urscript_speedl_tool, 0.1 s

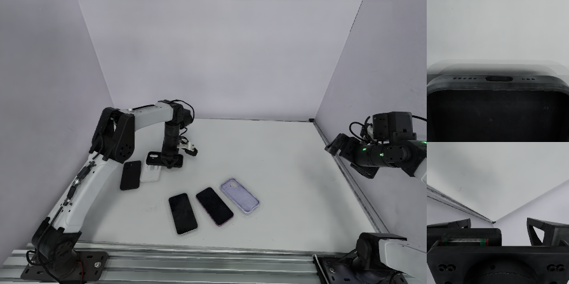R 417 450 464, -3 71 70, -84 -40 37, 99. L -176 631 621, -16 99 -6, 8 -5 -100, 75. Camera 652, 1 65 76, 100 -2 0

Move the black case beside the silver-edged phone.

speedl(in_tool([0.000, 0.000, 0.000, 0.00, 0.00, 0.00]), a=5) # right
rq_move(0) # right
speedl(in_tool([-0.027, 0.140, -0.001, 0.09, 0.08, 0.43]), a=5) # left
rq_move(126) # left
